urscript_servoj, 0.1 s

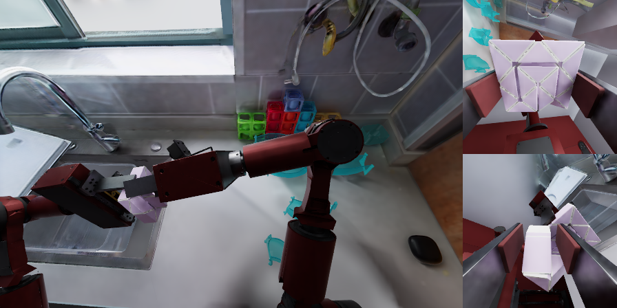R joints 151 -102 -77 -68 70 112 4, 472 -17 270, -15 97 -21, 55 -10 -83, 39. L joints -110 -125 84 -107 -66 94 -43, 475 11 223, 6 -97 23, 18 24 95, 66. Camera 360 -178 542, 53 8 -84, 6 -100 -6
servoj([2.6436, -1.7730, -1.3477, -1.1927, 1.2179, 1.9509, 0.0650]) # right
rq_move(146) # right
servoj([-1.9284, -2.1885, 1.4692, -1.8610, -1.1564, 1.6399, -0.7537]) # left
rq_move(72) # left

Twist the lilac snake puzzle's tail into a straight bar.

servoj([2.6294, -1.7771, -1.3428, -1.2134, 1.2089, 1.9321, 0.0793]) # right
rq_move(255) # right
servoj([-1.9150, -2.2027, 1.4626, -1.8675, -1.1508, 1.6266, -0.7556]) # left
rq_move(103) # left
